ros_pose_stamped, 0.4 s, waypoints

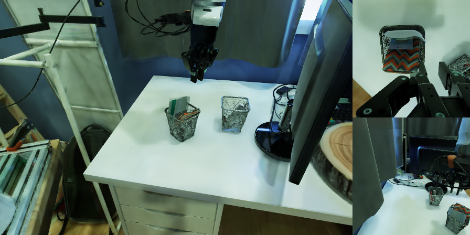R 559 252 218, -8 4 -100, 92 40 -6, 24. Camera 334 -312 485, 22 79 -57, 96 -27 -2
pose: {position: {x: 0.5590, y: 0.2518, z: 0.2181}, orientation: {x: -0.549, y: -0.834, z: 0.007, w: 0.045}}
gripper: {position: 0.0242}

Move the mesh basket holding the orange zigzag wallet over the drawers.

pose: {position: {x: 0.5600, y: 0.2532, z: 0.2201}, orientation: {x: -0.549, y: -0.834, z: 0.005, w: 0.044}}
gripper: {position: 0.0238}
